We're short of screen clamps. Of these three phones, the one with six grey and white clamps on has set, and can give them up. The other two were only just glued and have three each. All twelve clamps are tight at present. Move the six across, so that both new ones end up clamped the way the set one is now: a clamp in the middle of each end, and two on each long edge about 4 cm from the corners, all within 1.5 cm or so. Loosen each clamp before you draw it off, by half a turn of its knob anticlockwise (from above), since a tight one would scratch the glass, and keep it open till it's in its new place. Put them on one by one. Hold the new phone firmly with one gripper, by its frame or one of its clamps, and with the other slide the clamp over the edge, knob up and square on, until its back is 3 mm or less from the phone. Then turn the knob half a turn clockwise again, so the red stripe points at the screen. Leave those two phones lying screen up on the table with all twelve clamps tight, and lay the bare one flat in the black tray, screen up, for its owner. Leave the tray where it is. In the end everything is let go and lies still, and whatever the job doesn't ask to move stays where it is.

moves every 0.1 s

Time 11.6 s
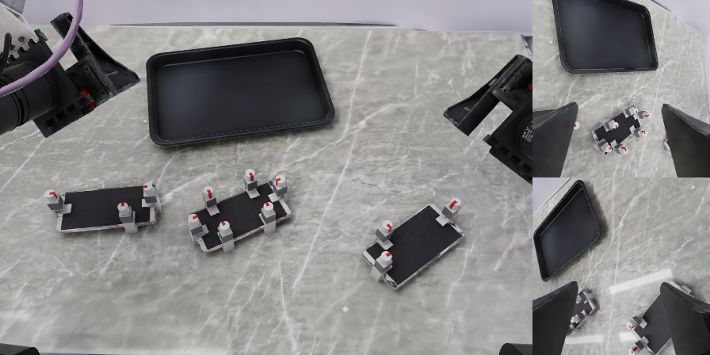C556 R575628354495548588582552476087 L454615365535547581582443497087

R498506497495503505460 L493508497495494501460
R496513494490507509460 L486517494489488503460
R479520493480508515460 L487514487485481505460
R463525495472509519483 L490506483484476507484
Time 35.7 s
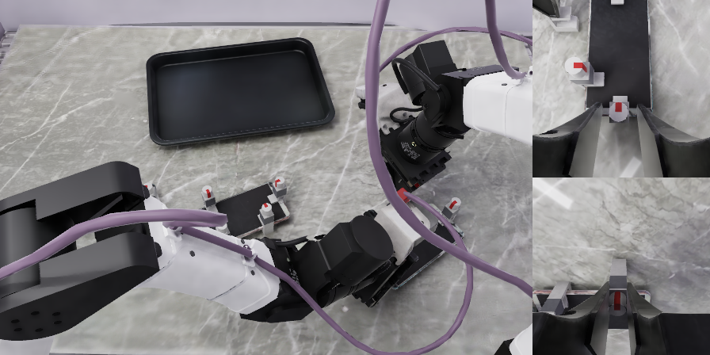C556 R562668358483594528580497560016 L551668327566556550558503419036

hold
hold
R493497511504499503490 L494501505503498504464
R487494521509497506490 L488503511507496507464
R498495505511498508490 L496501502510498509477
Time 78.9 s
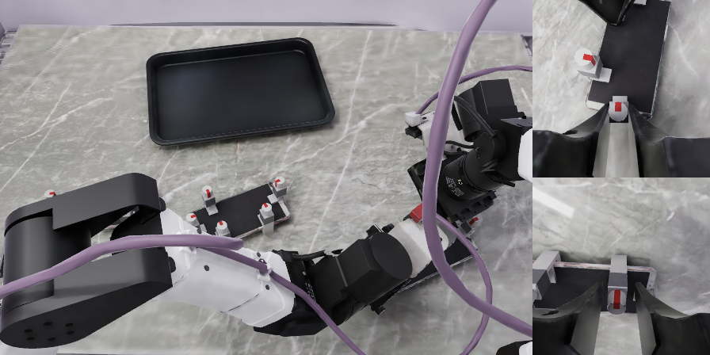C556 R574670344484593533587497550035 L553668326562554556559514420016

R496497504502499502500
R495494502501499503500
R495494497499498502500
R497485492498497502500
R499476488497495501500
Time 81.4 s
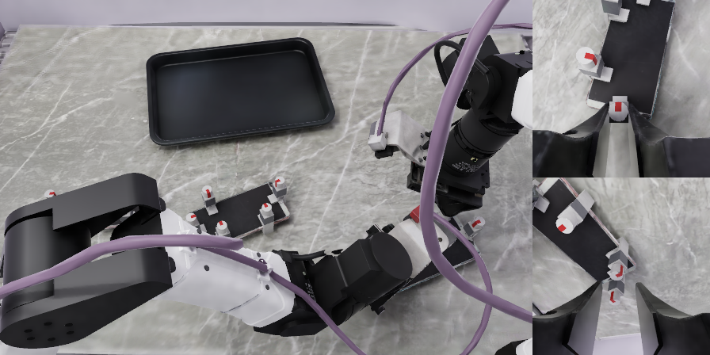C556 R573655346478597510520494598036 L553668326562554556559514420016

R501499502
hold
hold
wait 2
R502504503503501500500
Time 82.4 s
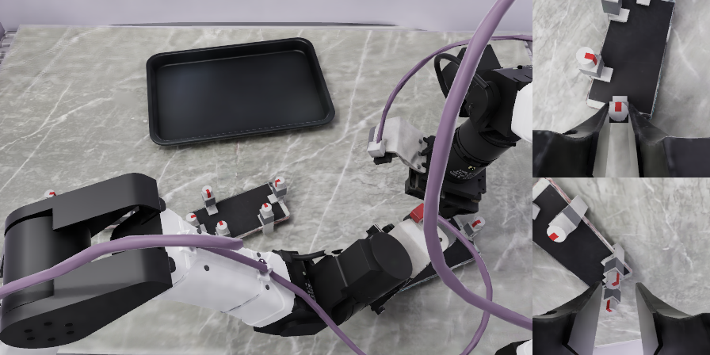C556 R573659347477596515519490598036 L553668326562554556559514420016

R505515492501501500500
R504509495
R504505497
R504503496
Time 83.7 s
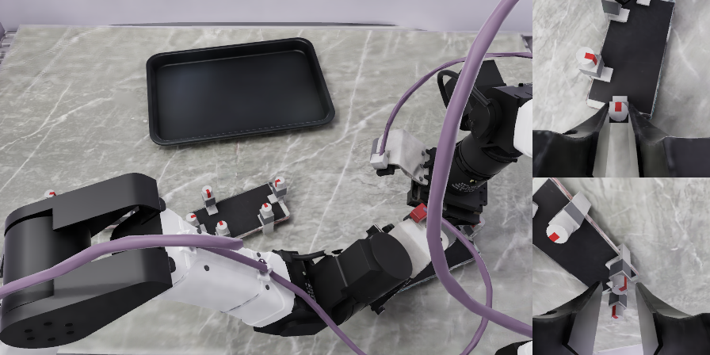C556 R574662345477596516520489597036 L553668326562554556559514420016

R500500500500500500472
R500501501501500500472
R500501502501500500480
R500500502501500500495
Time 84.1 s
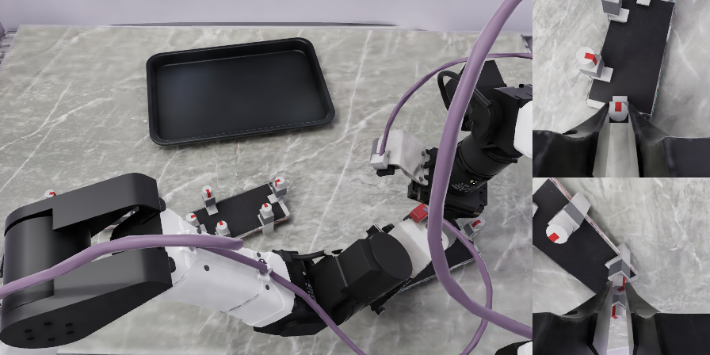C556 R574662345477596516520488597014 L553668326562554556559514420016

R501502506502505500495
R501503510503510500495
R504507510502525501504
R506512509501538502500
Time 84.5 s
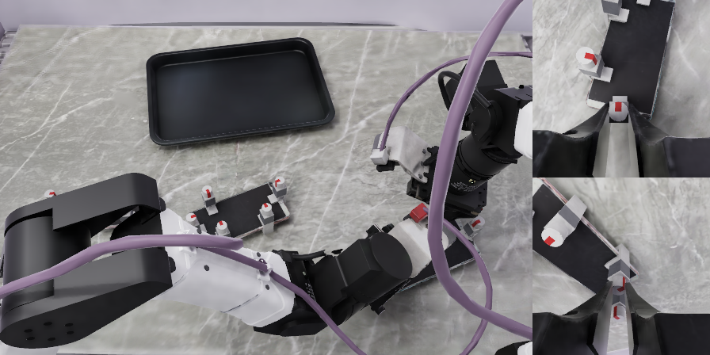C556 R574662345477596519529488595014 L553668326562554556559514421016

R506512508499555504500
R506511507498567505500
R507512505495577506500
R508512503494584507500
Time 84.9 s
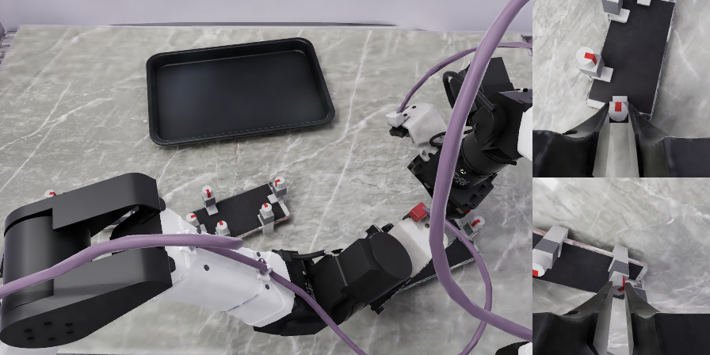C556 R574662345485595528576493564014 L553668326562554556559514421016

R509512500493589507500
R509513497492591507500
R509513495492592507500
R509513493492593507500
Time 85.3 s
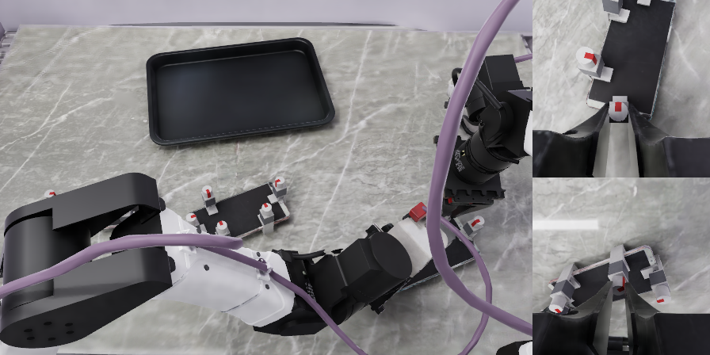C556 R575662345501595530599502490014 L553668326562554556560513421016

R508514492491593508500
R507514491491594508500
R505513490490592509500
R502513489490591510500
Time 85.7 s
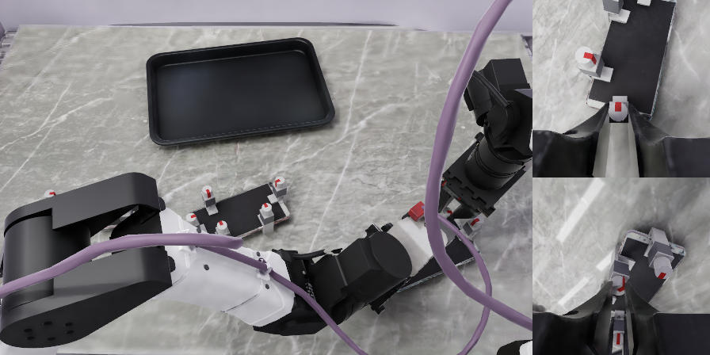C556 R574662344513597521561509421014 L553668326562554556560513421016

R499512489490584510500
R497512490490577510500
R497512491490561507500
R496512492491546506500
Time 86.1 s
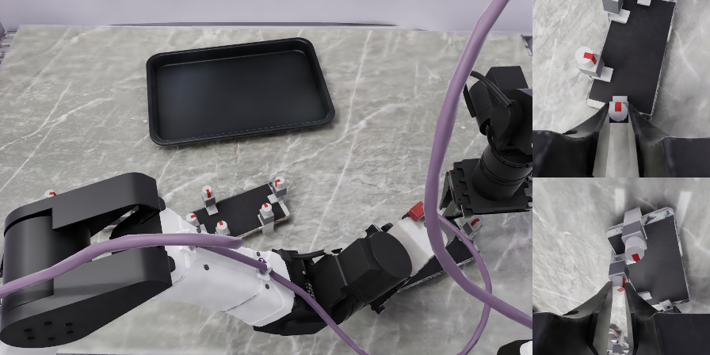C556 R574662344514599508498509400014 L553668326562554556560513421016

R497511494493529503500
R499510495494518501500
R500508496494510500500
R502506496494507499500
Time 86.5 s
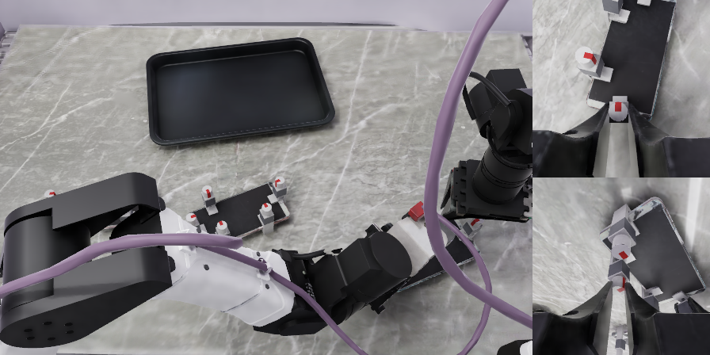C556 R574662344513599505481508402014 L553668326562554556560513421016

R501502498495504499500
R500499500496503499500
R500500500497502499500
R500501500497502499500
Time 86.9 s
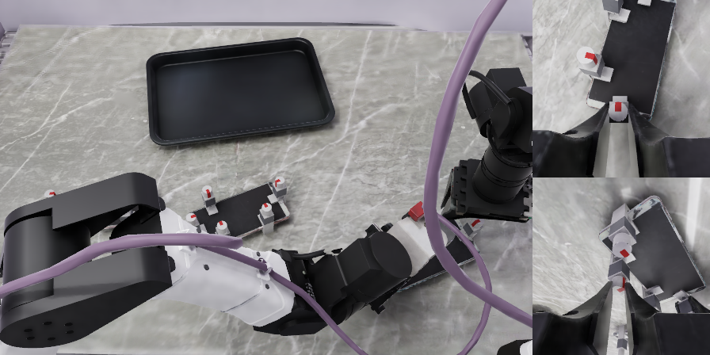C556 R574662344513599504479507402014 L553668326562554556560513421016

R500501500497502499500
R500501500497502499500
R500501500497502499523 L500501499500501500521
R500502500497502499523 L500501499500501500521
R500502500497502499519 L500501500500501501519
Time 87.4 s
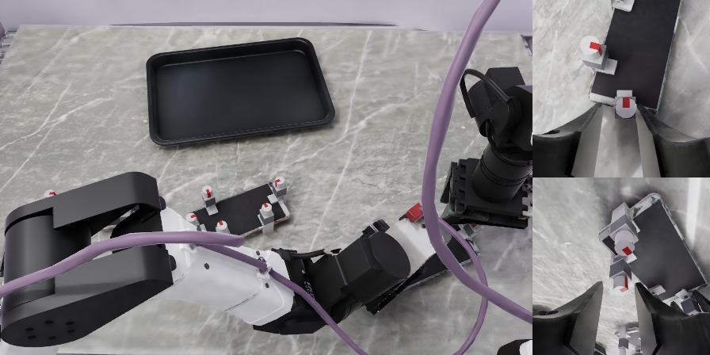C556 R573662344512599503478506403035 L552669326560557556560515421035

R501501498497501499500 L505495499501502498500
R502499494496500498500 L502496497501501499500
R502498490495500498500 L499497497500501500500
R501491489496495498500 L493489492
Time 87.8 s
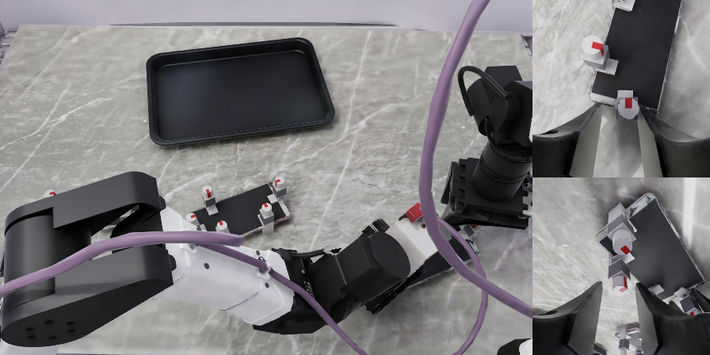C556 R573662344512599500477503403036 L552669326560557556560515421036

R500484489497491497500 L487481487499501500500
R487478484499477496500 L475468480498500498500
R474474477501465495500 L470453475497500496500
R456477466503450495500 L465432474498499488500
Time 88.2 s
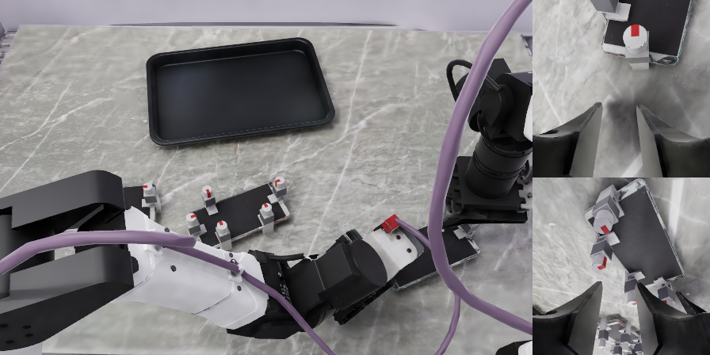C556 R567657340513599501496502400036 L538672322551567554558519421036

R446480458504441495500 L457426470498498484500
R451490459503445495500 L449427469499498482500
R461500462501453494500 L445431470500497481500
R482506474500470494500 L458433475501498479500
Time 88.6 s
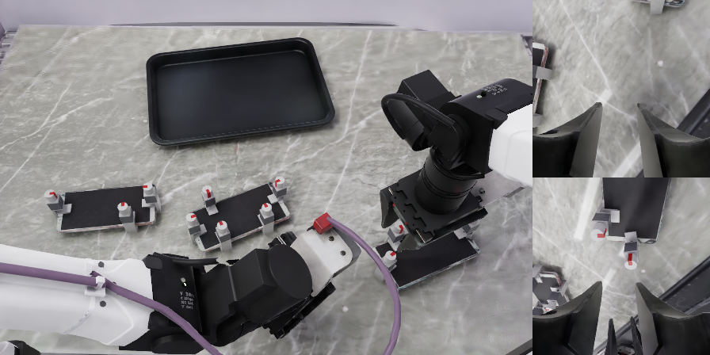C556 R551652329511599511544505410036 L519659314553567552558515420036

R497509483500482494500 L468434479502498477500
R505507492500491495500 L488445486502498479500
R507505495501495495500 L499457492502498482500
R507504497501496496500 L508469496501498486500
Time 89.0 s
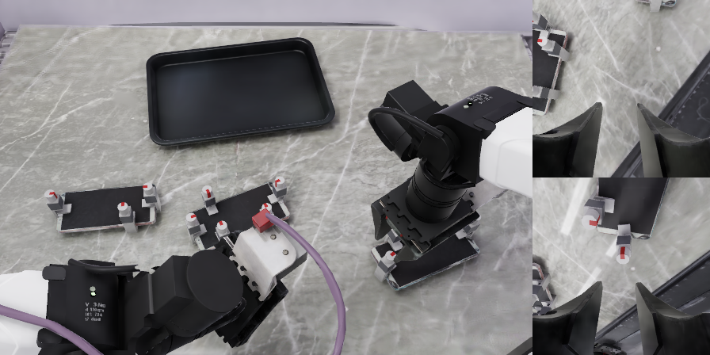C556 R549653326511599511554503416036 L507648309560560553560510420036

R507504497501496496500 L511475498501499487500
R507504497501496497500 L514472499501499486500
R507504497501496497500 L516470499502499485500
R506503498501497497500 L517468500502499484500
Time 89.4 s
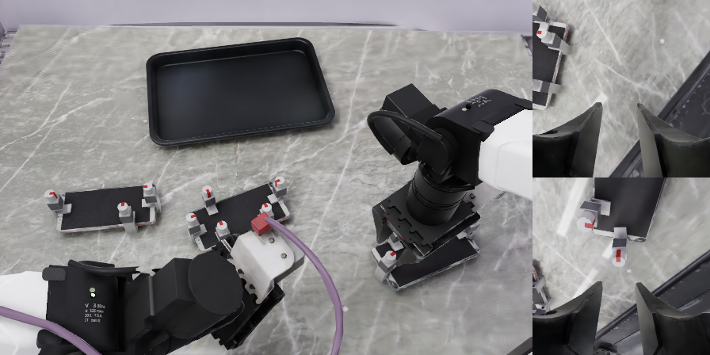C556 R550655325513599510556501417036 L505649308558563552560511421036

R504500499501498498500 L518468500502499484500
R501498501 L518469500502499484500
L517472501502499486500
L515477502502499489500
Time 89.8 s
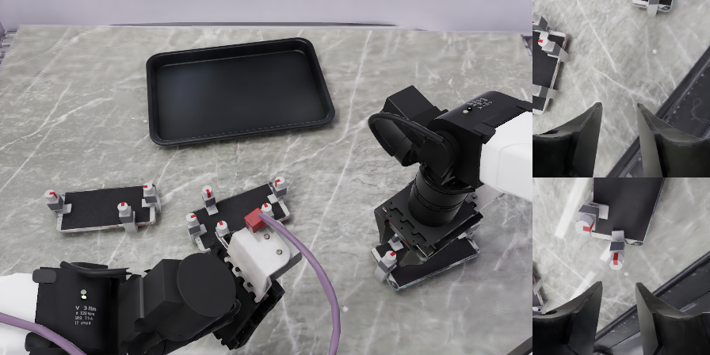C556 R550655325514598512557501418036 L507645308562558553561507421036

L512483503502499492500
L509487502501500494500
L507490501501500496500
L504494501
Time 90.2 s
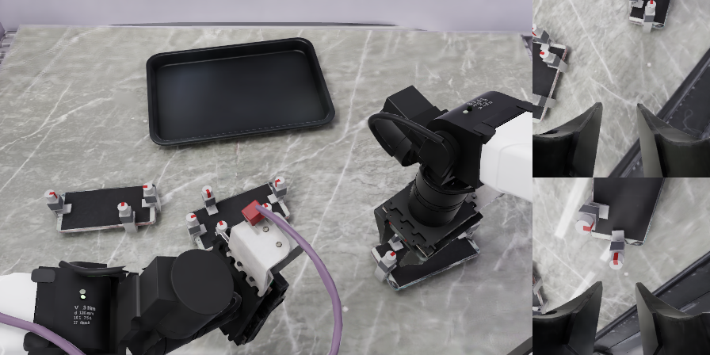C556 R550654325514598512557501418036 L509642308565553554562504422036

L502498500
hold
L499503500
L498503500
L498503500
L498503499
L498503499
L499503500
L499503500
L499503500
R498505505501501501500 L499503500
R497511510502501501500 L499503500
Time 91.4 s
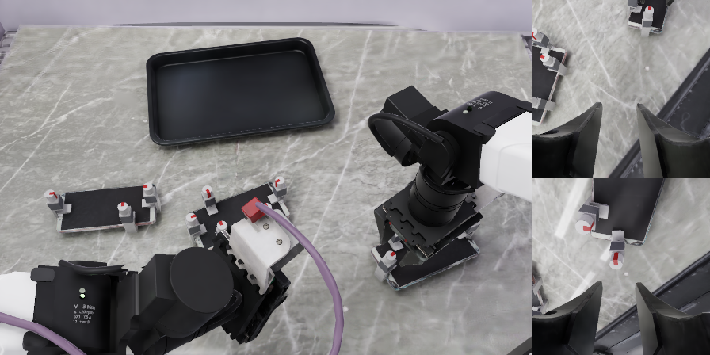C556 R550654325514598512557502418036 L510641308566552554562504422036

R498519509500501499500 L499503499
R500527506498501497500 L499502499
R503528501496501496500 L499502500
R505523499496501496500
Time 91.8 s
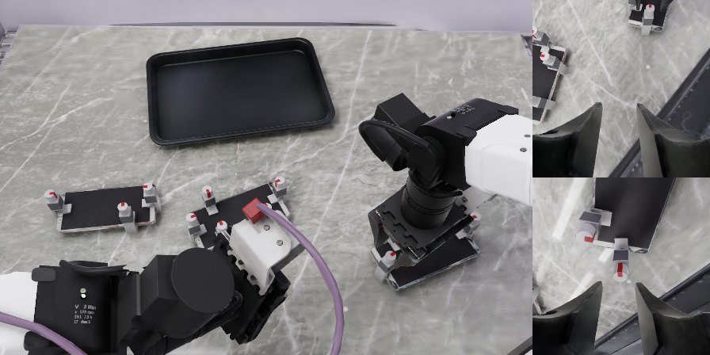C556 R550660326515598510557499418036 L510641308565553554562504422036

R504514500499501498500
R503510501
R504509501
R504507501
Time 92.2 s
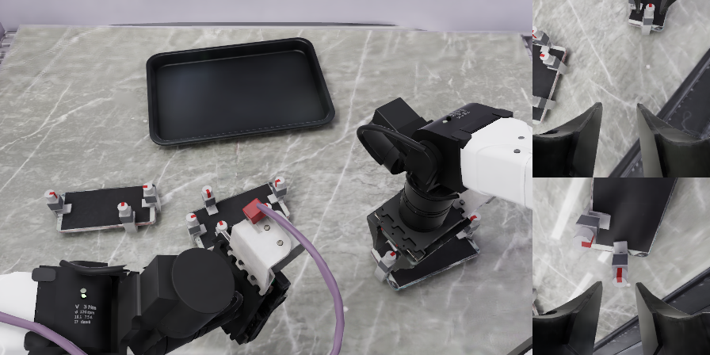C556 R550661326516598510557499418036 L510641308565553554562504422036

R504507501
R504507500
R503506500
R502504500
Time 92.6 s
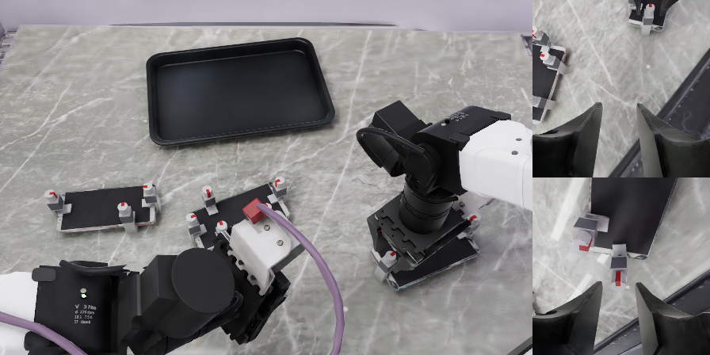C556 R550662326516598510557499418036 L510641308565553554562504422036

R501502500
hold
hold
hold
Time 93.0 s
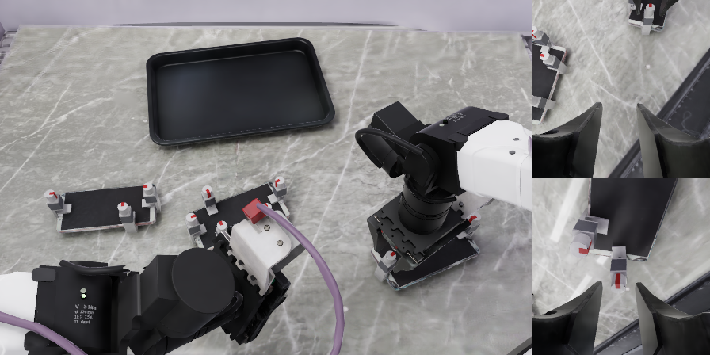C556 R550663326517598510557498418036 L510641308565553554562504422036

R500500501499500499473
R500500503499500499473
R498502505500495500480
R495502507502490502495
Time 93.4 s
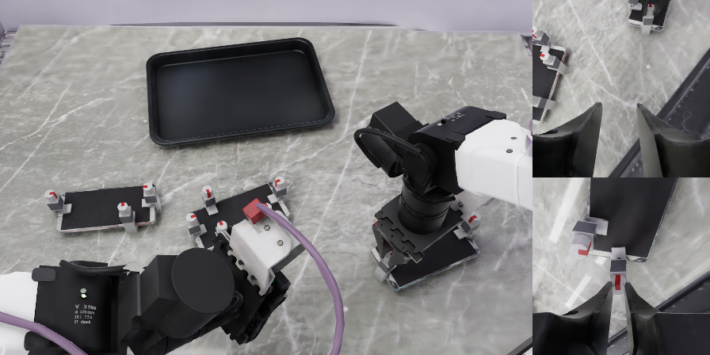C556 R550663326517598509558497418014 L510641308565553554562504422036

R493506506501475502495
R492510505501462502500
R491510505501445502504
R489510504501433502500
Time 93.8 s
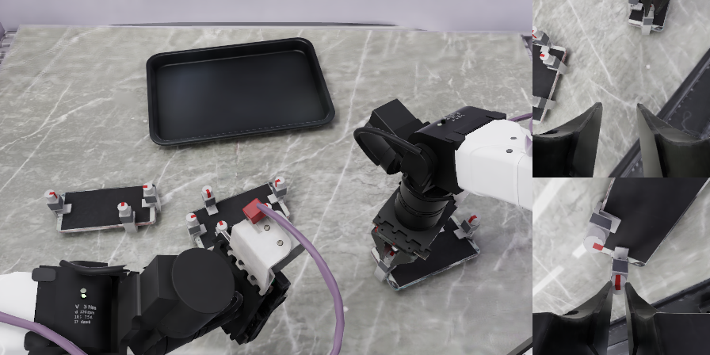C556 R551663326514598514581497441014 L510641308565553554562504422036

R489510503502422502500
R490510502502415502500
R491510499501410501500
R492510496501408501500
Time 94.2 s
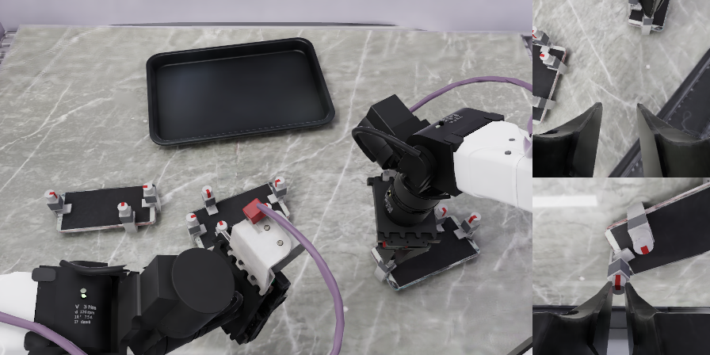C556 R551663326501598519599497511014 L510641308565553554562504422036

R493510493500406501500
R494511490499406501500
R495511489498405501500
R496511487498405501500
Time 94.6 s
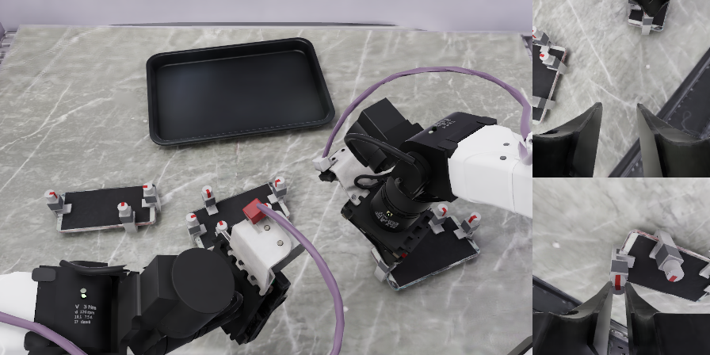C556 R551663327487598515559496581014 L510641308565553554562504421036

R498511487498406501500
R499511487497408501500
R501511488497415500500
R503511489497422499500
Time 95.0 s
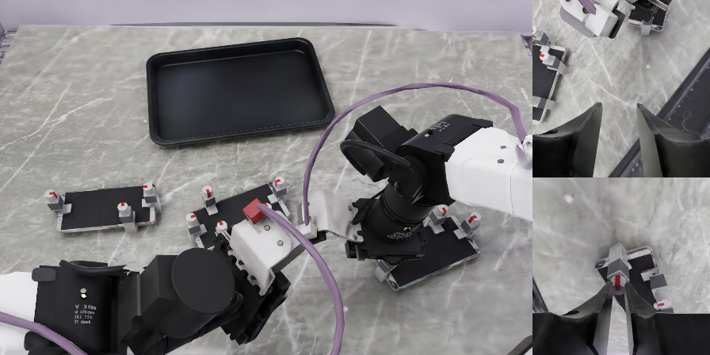C556 R551663328481598502484495599014 L510641308565553554562504421036

R504511489496439499500
R505511489496454499500
R504507491496470499500
R502504492496481499500
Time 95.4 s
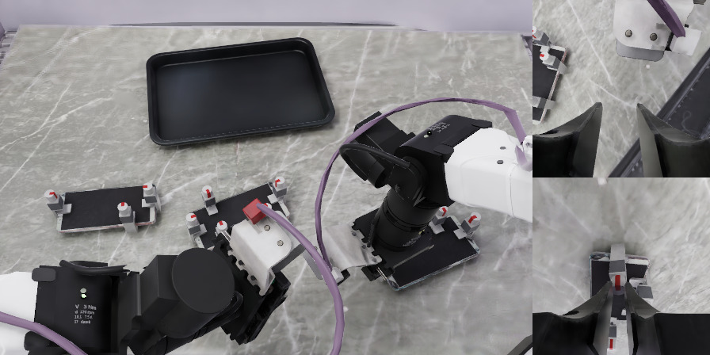C556 R550663328482598494445495584014 L510641308565553554562504421036

R500501494497489500500
R499498496498493501500
R498498497498495501527
R498499497498496501527
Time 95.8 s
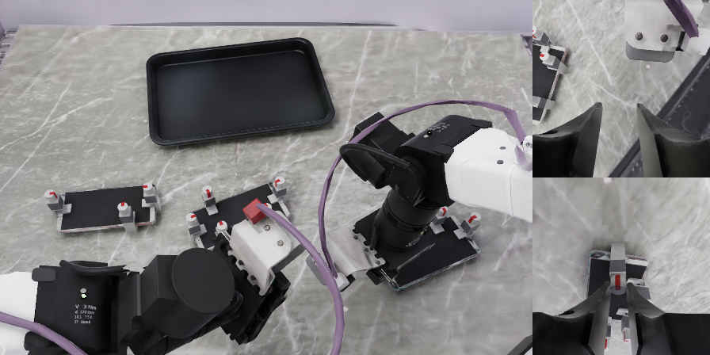C556 R550663328483598494441495581028 L510641308565553554562504421036

R498499497498496501522
R497498496498497502500
R497498496498497502500
R497498496497497502500
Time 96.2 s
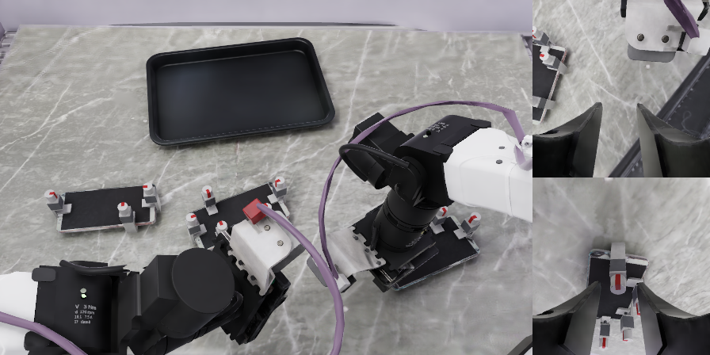C556 R551663328484598493440495580040 L510641308565553554562504421036

R497498496497498502500
R497498496497499502500
R497498496
R501496493497503500500 L501499500
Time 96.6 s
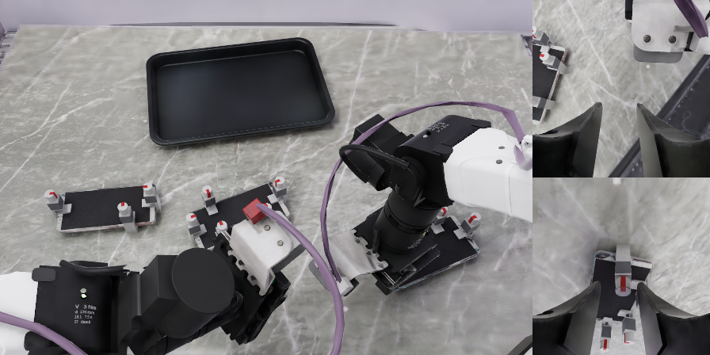C556 R551663327484598491439497579040 L510641308565553554562504421036

R505495491496505498500 L502498500500501499500
R506483496497514498500 L506496500500501497500
R506471503500523499500 L510495501500501496500
R509466509502533499500 L516498504501501496500
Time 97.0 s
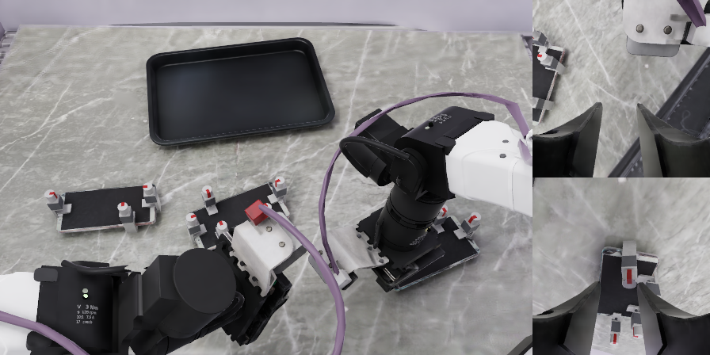C556 R552661326485598489443501582040 L510642308566553553561504421036

R516467509502541498500 L522501507501501496500
R520470510503547499500 L527500509501501495500
R520471513504550499500 L530496511501501493500
R522476515505554499500 L536494514501501492500
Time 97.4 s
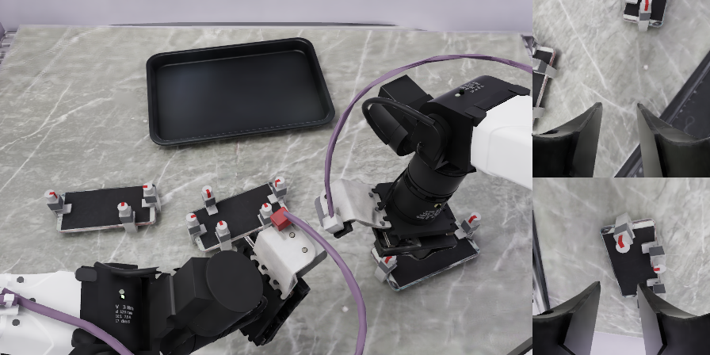C556 R556653328483598496478500597040 L514648309564556552560505420036

R524482515505557498500 L542494516501501492500
R524487518506558500500 L545498517501500493500
R522488522507557501500 L544501517502500494500
R520494526508555502500 L544501517502501493500
